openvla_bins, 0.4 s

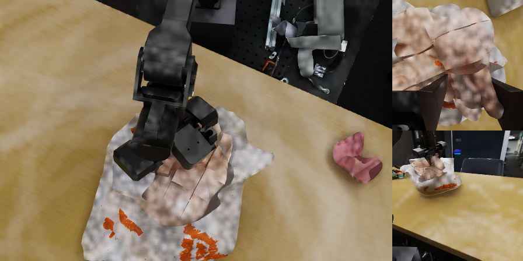R -50 53 871, -2 61 79, -73 53 -43, 49. Camera 1038, 0 -31 -95

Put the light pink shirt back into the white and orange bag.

133 147 164 138 131 126 125
